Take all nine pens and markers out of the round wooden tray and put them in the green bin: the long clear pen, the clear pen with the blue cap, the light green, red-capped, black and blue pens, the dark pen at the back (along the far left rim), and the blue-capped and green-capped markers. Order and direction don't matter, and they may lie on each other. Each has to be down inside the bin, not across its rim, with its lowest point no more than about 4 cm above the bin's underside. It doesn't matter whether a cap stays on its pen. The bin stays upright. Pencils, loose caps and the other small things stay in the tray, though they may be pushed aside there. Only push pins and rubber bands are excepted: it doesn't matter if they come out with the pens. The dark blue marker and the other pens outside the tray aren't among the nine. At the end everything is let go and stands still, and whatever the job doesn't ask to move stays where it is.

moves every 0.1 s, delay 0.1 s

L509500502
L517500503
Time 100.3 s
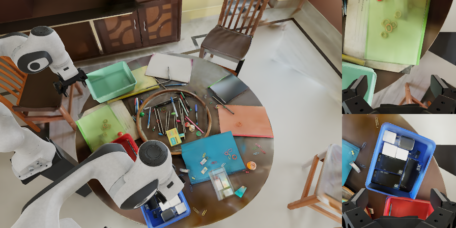C559 R486702296500600500427500431085e400617215 L383706406499600497427497431085e298616329

L538499507500500500460
L556500510500500500460
L577501512499502501460
L590503515499504501460
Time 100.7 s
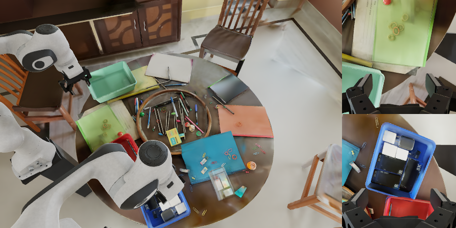C559 R486702296500600500427500431085e400617215 L391704408500600498426499432068e303614333

L598505517498507501467
L602506519498509501476
L602506520498512501486
L602505521499513501495
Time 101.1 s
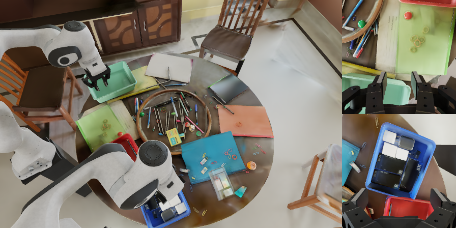C559 R486702296500600500427500431085e400617215 L417703412500600499421500439032e320610347

L602505522500514501500
L601504523501515501500
L599504524500514501500
L598503523500513502500
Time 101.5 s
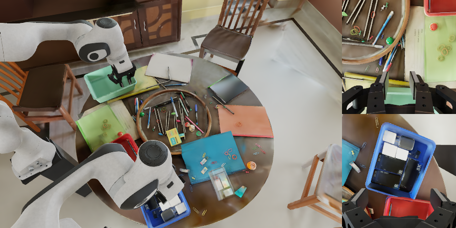C559 R486702296500600500427500431085e400617215 L446703417502600500414502450030e341612362

L593503522499509503500
L590503522499506503500
L580503520499504503500
L571504518499502503500
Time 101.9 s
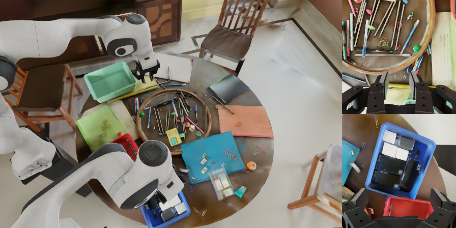C559 R486702296500600500427500431085e400617215 L474702423503600500409502458030e362623374

L555504514500500503500
L543503512
L528502508
L516501506
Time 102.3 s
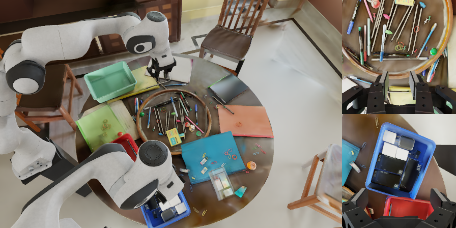C559 R486702296500600500427500431085e400617215 L487703425502600500409502460030e374633379

L508501504
L503501503
L501502501
L500502501
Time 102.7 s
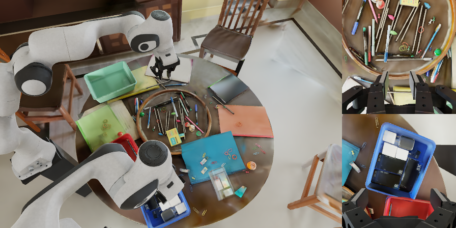C559 R486702296500600500427500431085e400617215 L489702427502600500409501459030e378637380

L501503500
L501503500
L501502500
hold
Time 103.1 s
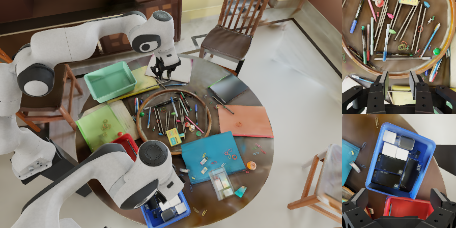C559 R486702296500600500427500431085e400617215 L490703427500600500409500458030e379638381

hold
hold
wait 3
L501508500500500500495
L503515501500500500495
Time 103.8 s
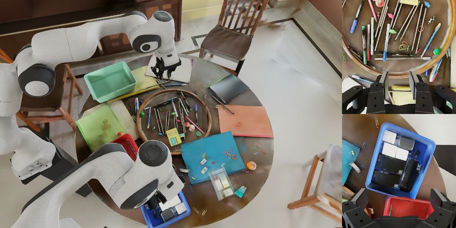C559 R486702296500600500427500431085e400617215 L490703427500600500409500458029e379639381

L507534503499501500500
L511550505
L518568508498504498500
L522581510497507497500
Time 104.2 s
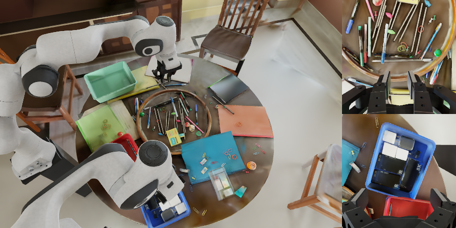C559 R486702296500600500427500431085e400617215 L491712427498600499409498458025e381642382

L523588511495510496500
L524589512494511495500
L524582512494509494500
L525576510495508493500
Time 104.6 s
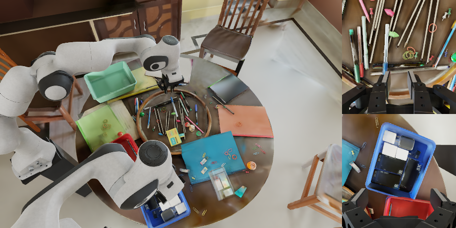C559 R486702296500600500427500431085e400617215 L494738429497600496406496466025e387654386

L523563506496505493500
L521553504496503494500
L518538502497502494500
L516528502498502494500
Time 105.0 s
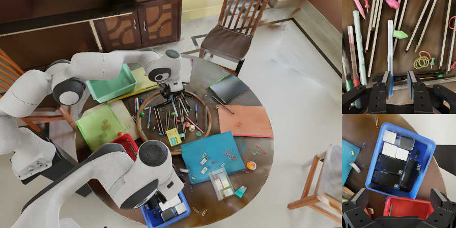C559 R486702296500600500427500431085e400617215 L497759430498600493405496470025e391666389

L514515501498502494500
L513506501498502495500
L511501500499502495500
L510499500499501495500
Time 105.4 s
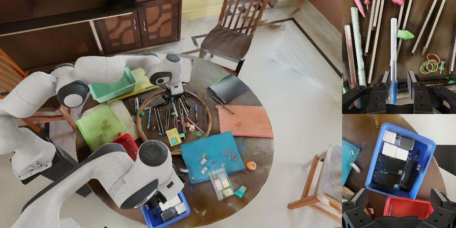C559 R486702296500600500427500431085e400617215 L499764431499600493405496470025e393671389

L509500499499501496500
L508500499499501496500
L507501499498501497500
L505501500499501498500
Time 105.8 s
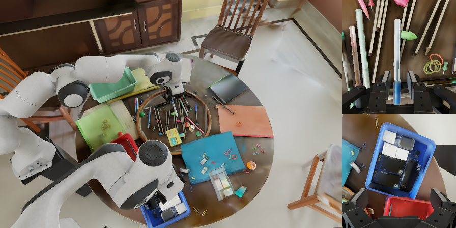C559 R486702296500600500427500431085e400617215 L500764431501600492404498470025e393671389

L503502500
L502501500
L501501500
hold
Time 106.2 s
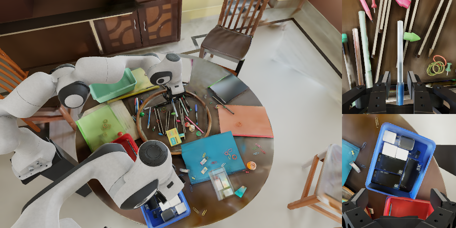C559 R486702296500600500427500431085e400617215 L501764431502600492404500471025e393672390

hold
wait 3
L499503499499500501500
L499507499499500503500
L499510499499500503500
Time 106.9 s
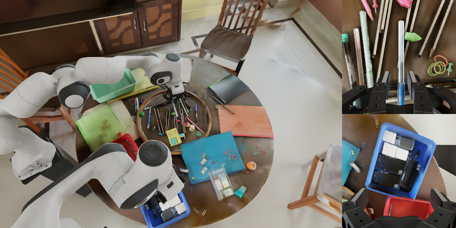C559 R486702296500600500427500431085e400617215 L502764431502600492404500471025e393673390

L498512499499500503500
L498511499
L497509499
L497507499
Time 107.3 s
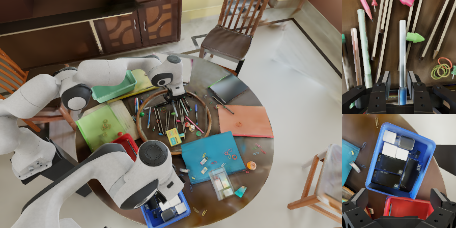C559 R486702296500600500427500431085e400617215 L502768431502600491404499471025e394677390

L497505498
L497504498
L497503498
L496501499
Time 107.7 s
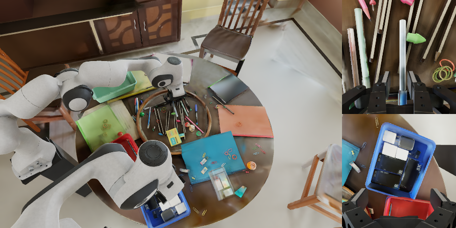C559 R486702296500600500427500431085e400617215 L502770430501600491404498471025e394678390

L496499499
L496498500
L496498500
L496498500500500501475
L496498500500500501475
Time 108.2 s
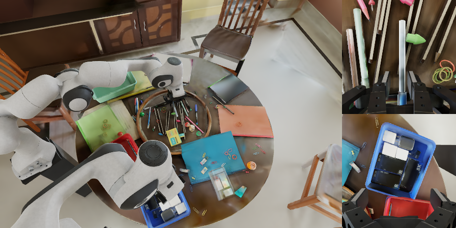C559 R486702296500600500427500431085e400617215 L502771430501600491404498471024e394679390

L496498500500500501478
L496498500500500501488
L496498500500500501492
L496498500500500501492
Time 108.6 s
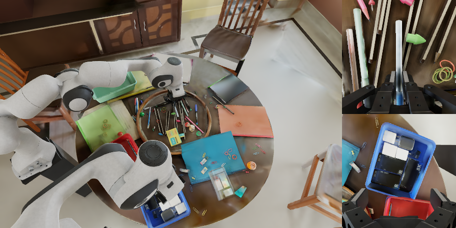C559 R486702296500600500427500431085e400617215 L502771430501600491404498471008e394679389

L496498500500500501492
L496498500
L496498500
L496498500
